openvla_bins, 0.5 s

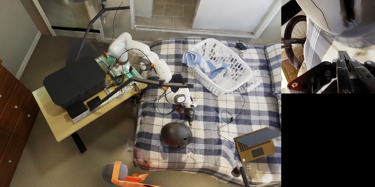R 447 277 1681, 23 95 21, -21 -16 96, 0. Camera 1642, 0 -47 -88

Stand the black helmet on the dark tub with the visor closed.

105 147 125 130 121 116 0
